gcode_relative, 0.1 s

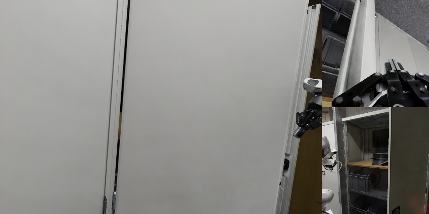R 162 134 529, 28 44 -85, -85 52 -1, 0. Camera -147 963 652, 81 -58 -9, -57 -81 9

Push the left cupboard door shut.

G91 G1 X0.3 Y0.2 Z-0.1 A0.0 B0.0 C0.0 S0.0
